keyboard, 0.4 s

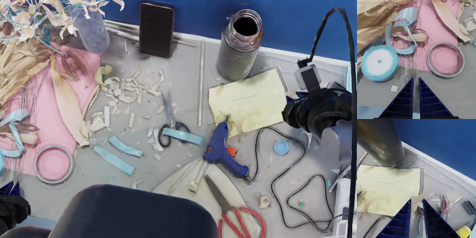R 264 1087 299, -25 79 56, 92 0 40, 23. L -368 1104 98, 4 74 67, 100 0 -6, 12. Camera 1151, 0 98 22, 100 0 0

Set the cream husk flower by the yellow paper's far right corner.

R> d22 f20 w31 x7
